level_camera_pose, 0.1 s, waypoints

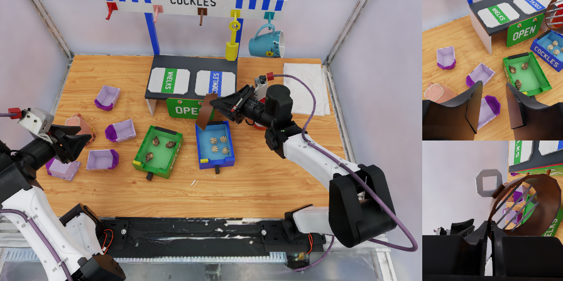R 23 621 444, -78 16 61, 21 98 1, 4. L -333 595 326, 51 21 84, 86 1 -52, 35. Camera 855, 1 89 46, 100 -2 0
R506655361422516561521598501004 L417649332551521584586501448035

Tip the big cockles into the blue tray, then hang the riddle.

R503648373454524585542591497000 L417649332551521584585500448036
